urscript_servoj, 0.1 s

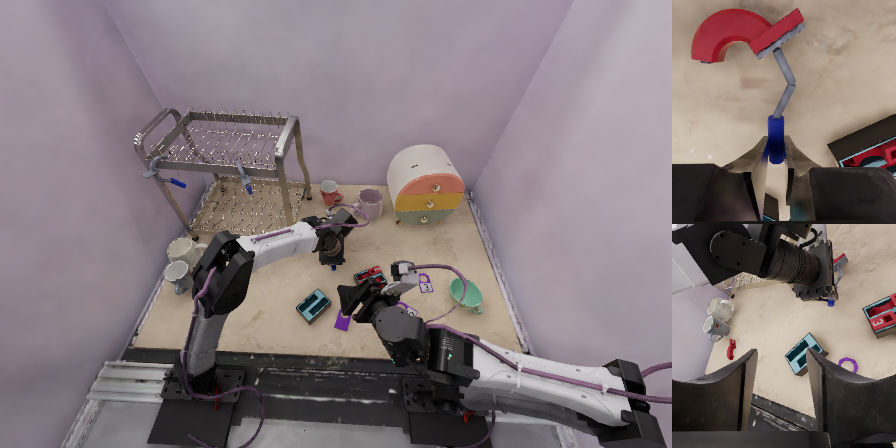R joints 74 45 33 -8 47 52, 178 -67 233, 88 41 -22, 21 -77 -60, 49. L joints -44 124 97 -41 -14 -40, 359 -14 46, 42 -7 -91, -4 -100 7, 15. Camera -91 -47 801, 63 4 -78, 4 -100 -1
servoj([1.2926, 0.7812, 0.5790, -0.1314, 0.8241, 0.9085]) # right
rq_move(115) # right
servoj([-0.7634, 2.1636, 1.6892, -0.7125, -0.2404, -0.6962]) # left
rq_move(213) # left

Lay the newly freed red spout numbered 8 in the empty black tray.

rq_move(114) # right
servoj([-0.7974, 1.8890, 1.3608, -0.4871, -0.1842, -0.7573]) # left
rq_move(255) # left
